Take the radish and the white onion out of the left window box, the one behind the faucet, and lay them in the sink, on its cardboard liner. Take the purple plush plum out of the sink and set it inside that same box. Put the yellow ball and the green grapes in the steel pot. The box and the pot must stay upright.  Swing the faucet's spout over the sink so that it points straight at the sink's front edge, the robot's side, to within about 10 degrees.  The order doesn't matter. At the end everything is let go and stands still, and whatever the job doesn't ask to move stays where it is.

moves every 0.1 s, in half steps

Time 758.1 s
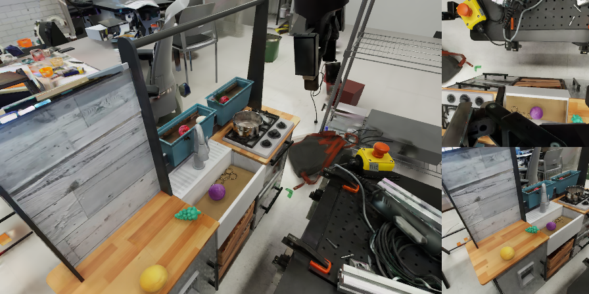C540 R549553351528596508448523418088e634463292

R487516501500500500483
R475532503500500500483
R448562508499496502486
R427586510499492504500
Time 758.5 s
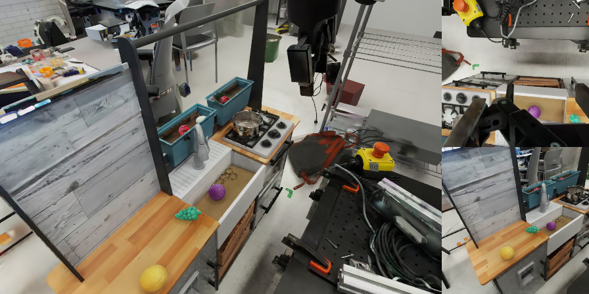C540 R545558352528596508449522417071e631463295

R411608515497486507500
R401620517496480509500
R398624520495476513500
R397622522495470513500
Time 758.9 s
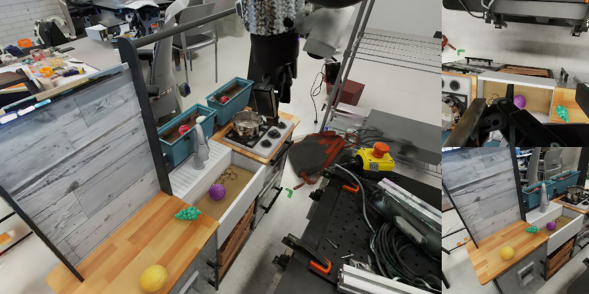C540 R532576353521597508455516412071e620465302

R397620522496466516500
R394618523496464516500
R393616523494464515500
R390616524494464515500
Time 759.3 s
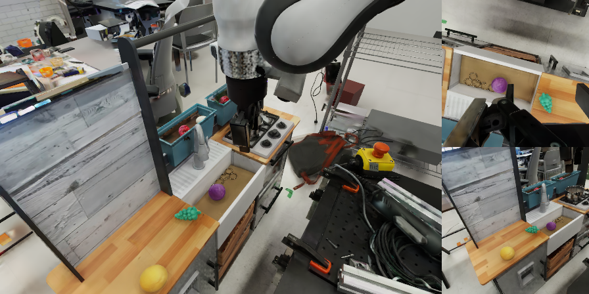C540 R520592354513599507467511406071e609468310

R387620525494464515500
R387622525494466515500
R387626525493466517500
R387626525493464517500
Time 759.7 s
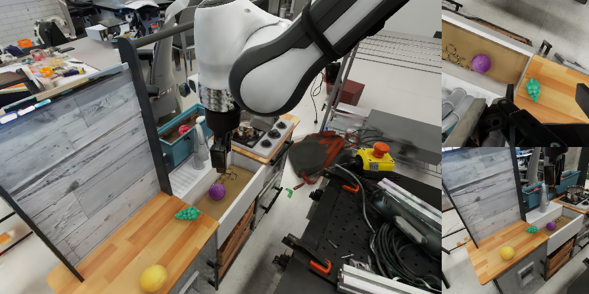C540 R506610356504600505482506402071e595477319

R389628526495464518500
R391630526495464518500
R397634527493468517500
R400638526493470517500
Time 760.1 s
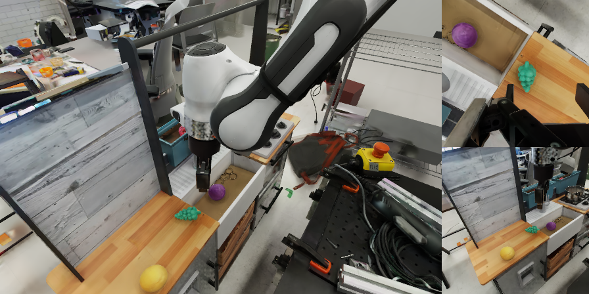C540 R493629357496600502498502400071e583490328

R413634524494476515500
R425628522498482512500
R443602521499488508500
R455576517500492506500
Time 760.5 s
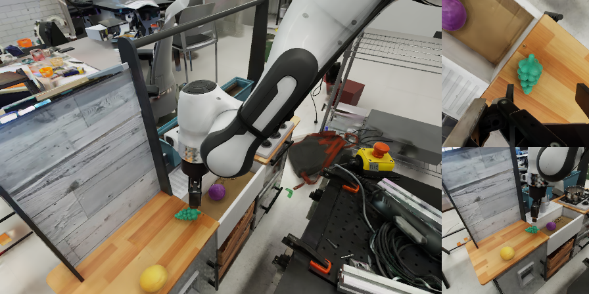C540 R484650359491600499507499400071e574508335

R464542516500494504500
R471516514502494505500
R476500512502494505500
R481494510503496503500
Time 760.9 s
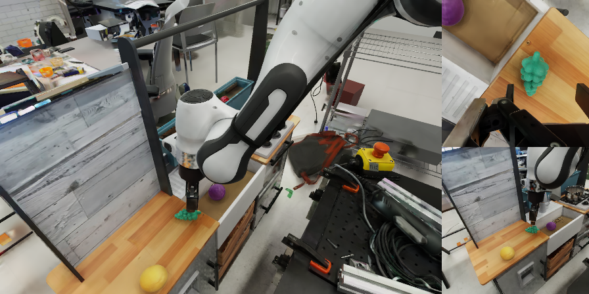C540 R482654360490599498508499400071e572513337

R486494508
R489496506
R492498505
R495500502
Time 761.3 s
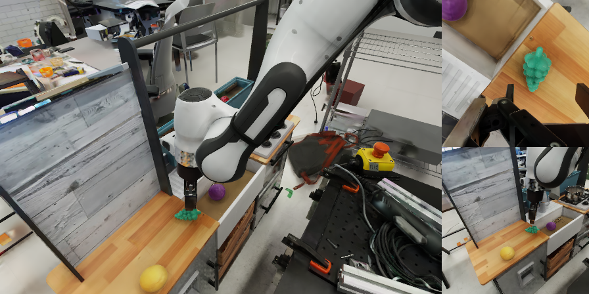C540 R481653360489599499509500400071e572513337

R497502501
hold
hold
hold
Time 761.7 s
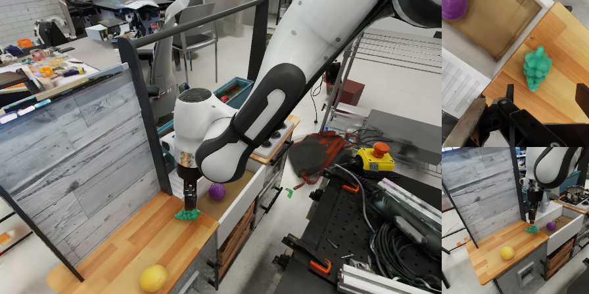C540 R481654361489599499509500400071e571513337

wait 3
R498524499499506502500
R496548499499510502500
R496568500499512502500
R495574502500512500500
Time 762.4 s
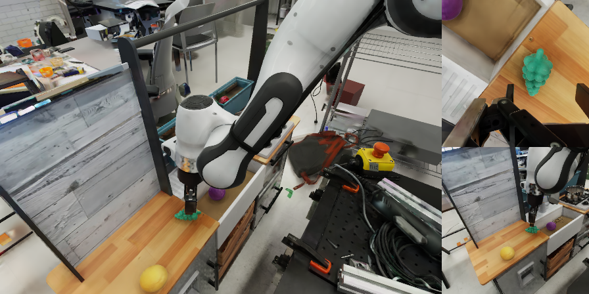C540 R480659360488599498508499400071e570517338

R492566503500512500500
R490552505500510500500
R489540506502508501500
R489530506503508499500
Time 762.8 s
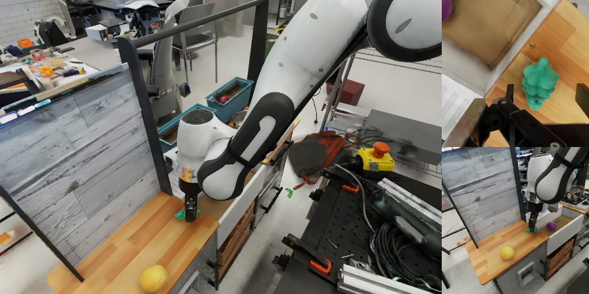C540 R480668360488599498507499400071e568524338

R491524507503508499500
R493522506503508499500
R493520506503508499500
R496522505503508499500
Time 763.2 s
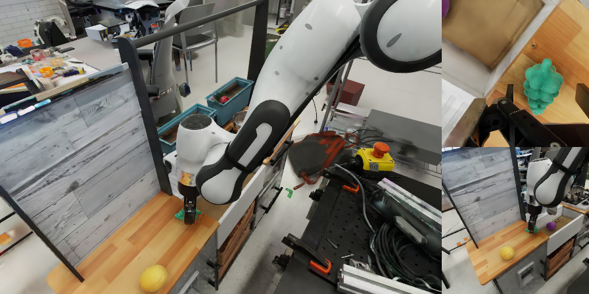C540 R479671360488599498506499400071e567527338

R496518505503506499500
R498514506503506499500
R498508506503506499500
R500502506503506499500
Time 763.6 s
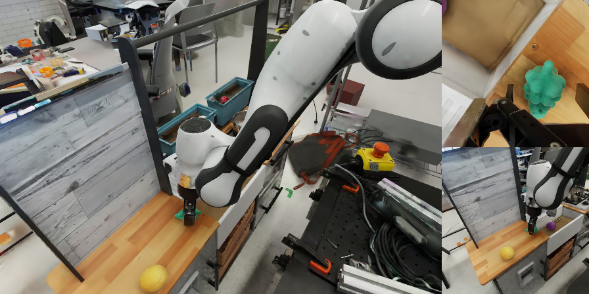C540 R479673360488599498506499400071e567529338

R500500506503506499500
R500500506503506499500
R500500504501506498500
hold
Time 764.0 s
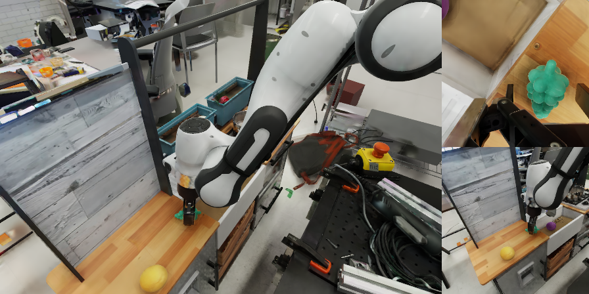C540 R479673360488599499504500400071e566529338

hold
hold
hold
hold
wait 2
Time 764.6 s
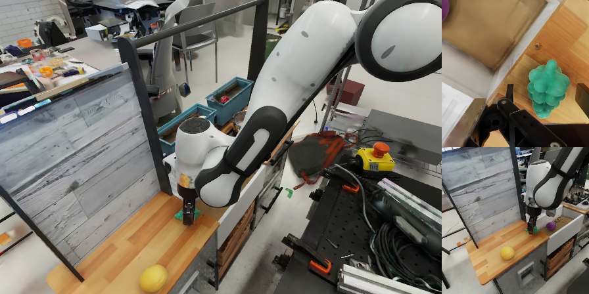C540 R479673361488599500503500400071e566529337

R501500498500500500460
R501500498500500500460
R501500498500500500460
R501500498500500500460
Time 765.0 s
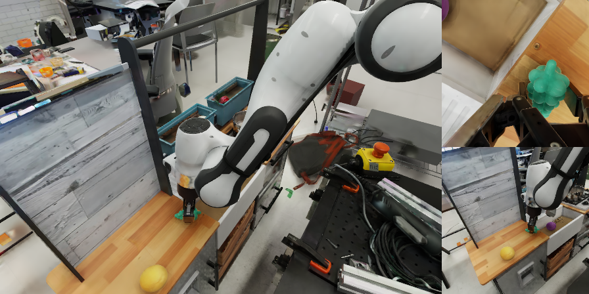C540 R479673361488599499503500400044e566529337

R501500498500500500460
R503500499500500500460
R503500499500500500460
R504480500500500500460
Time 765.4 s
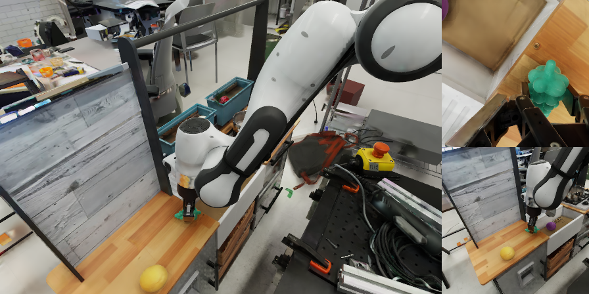C540 R478673360488599499503500400041e566528337

R508460501
R521430508502500501490
R537402516
R566384534502498501490
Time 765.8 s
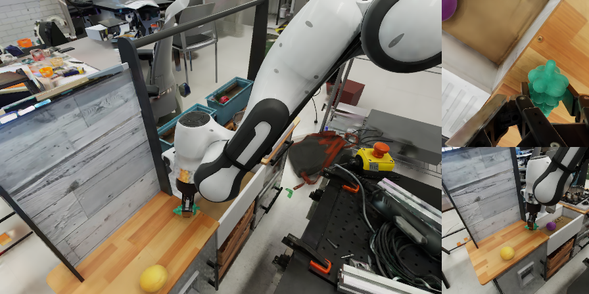C540 R478668362487599501503501400041e567526337

R594374550
R615378564503496499490
R625384570503492499490
R625392570504490500490
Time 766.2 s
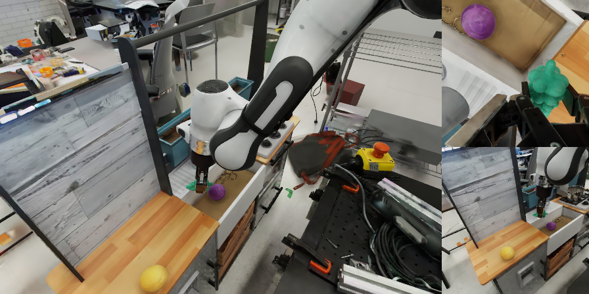C540 R490652375488599504501504400041e576510341

R621400570504488500490
R613406574506486500490
R607412578506486500490
R600418586506484500490
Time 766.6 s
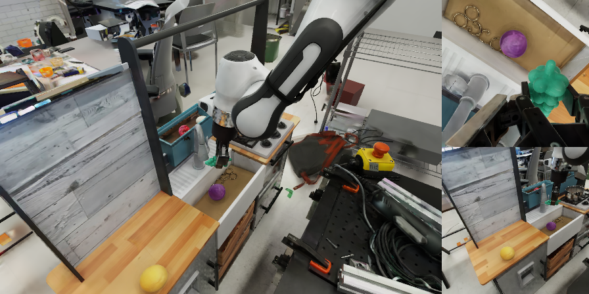C540 R502641388488599506503507400041e586500344

R592424594506484500490
R585432602507484498490
R579438606507486498490
R571446611507486498490
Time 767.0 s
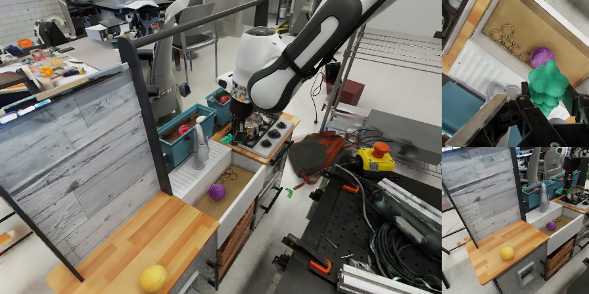C540 R516632408487599510506511401041e596495348

R561450618509486499490
R551458627509486499490
R547464632509486499490
R541478638507486498490
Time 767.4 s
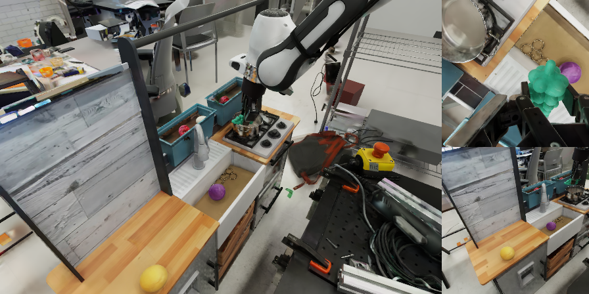C540 R526625427488598514509516402041e601495352

R535492642506486500490
R529512646506486500490
R524528649506486502490
R518550647504488501490
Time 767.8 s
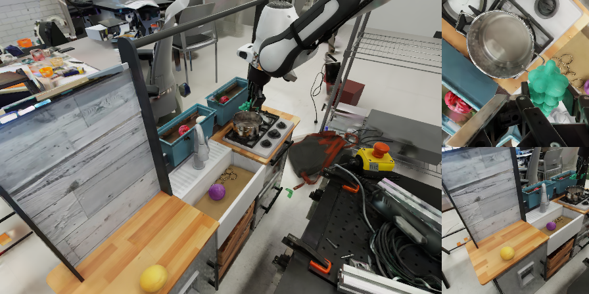C540 R531625445489598517512518402041e604501357

R514566645503490503490
R505578626501492503490
R497586606501492503490
R489576577501494503490
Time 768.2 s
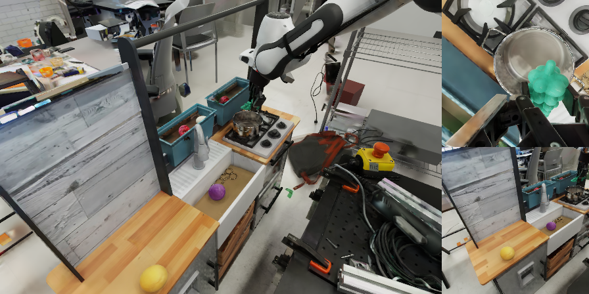C540 R535636463489598517514519403041e603518366

R485564554501494503490
R486538535501494503490
R488514525501494503490
R491498518501494503490
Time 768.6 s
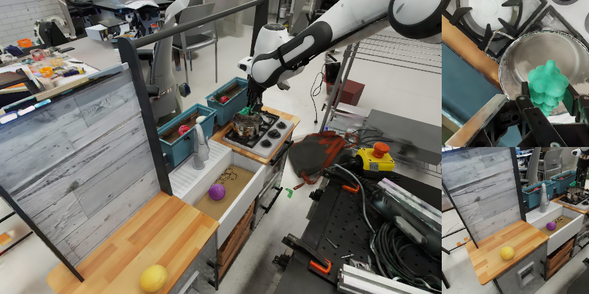C540 R534643467488598517514519403041e602528369

R494492515501494503490
R498492512502494501490
R498496510502494501490
R500498506
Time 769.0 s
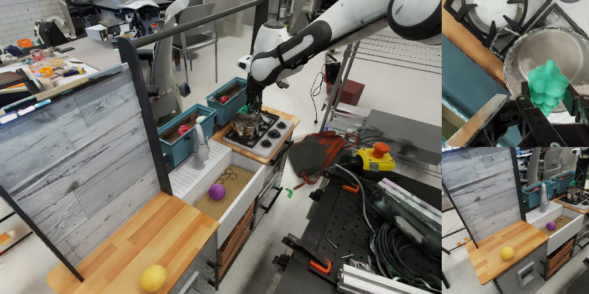C540 R533642468488598518515520403041e602529369

R500502504
R503502503
R504502501
R504500501
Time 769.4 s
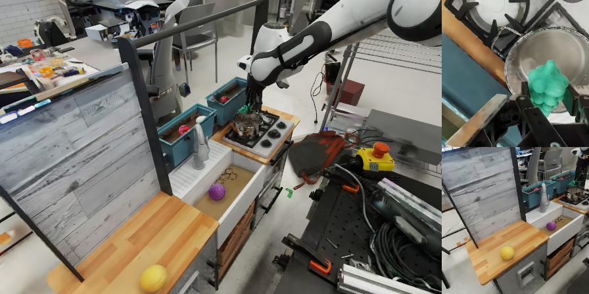C540 R533642469487598518516520403041e602529369

hold
hold
hold
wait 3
R499528504
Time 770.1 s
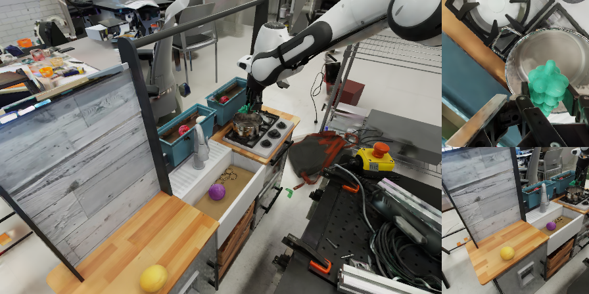C540 R533643469487598518516520403041e602530369

R497556507
R496562509
R493570512
R487566516501500498490
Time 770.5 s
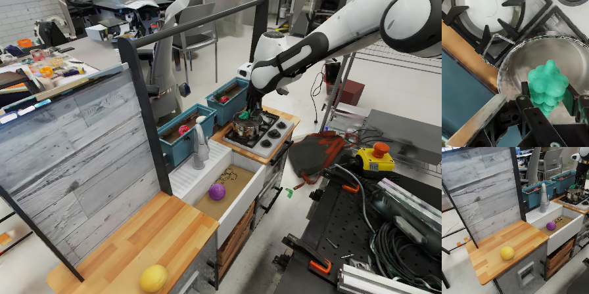C540 R534651469487598517516518403041e602536370

R484556519
R482548519
R485538518
R487530516
